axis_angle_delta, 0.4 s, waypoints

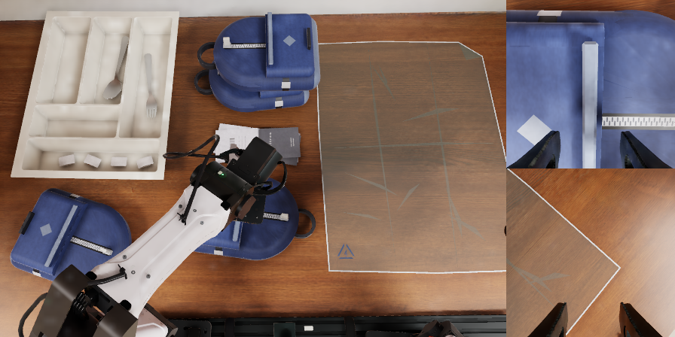R 184 -434 213, 35 -36 -87, -72 -70 0, 35. L 253 104 101, 17 -1 -98, -8 -100 0, 39. Camera 59 55 896, 32 3 -95, 5 -100 -2

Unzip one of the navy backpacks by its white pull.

right position: 0.0 0.0 0.0; rotation: 0.22 0.59 0.77 0.3; gripper: 3.4
left position: -0.2 0.0 -1.2; rotation: 0.74 0.26 0.62 0.4; gripper: 3.9
